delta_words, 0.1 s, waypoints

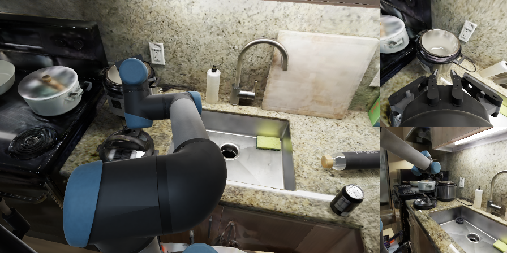R -199 600 785, -14 72 68, 93 -14 35, 35. Camera 849, 0 72 69, 100 1 0

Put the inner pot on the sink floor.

R up 10 away 90 tipaway 4 cw 24 tipright 4
